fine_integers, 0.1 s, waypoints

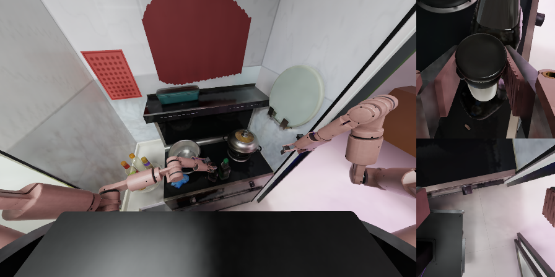R 436 -438 397, 30 0 -95, 4 -100 1, 81. L 471 -36 206, 34 -61 -71, -88 -48 -1, 30. Base. Camera 59 -1 903, 69 0 -72, 0 -100 0
43642,-43759,39685,31015,589,4771,8140,47081,-3615,20556,22345,-13344,9199,3004,0,0,0

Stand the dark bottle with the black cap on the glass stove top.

43631,-43741,39659,31020,597,4766,8140,47071,-3702,18957,22387,-13347,9177,0,-26,13,-3
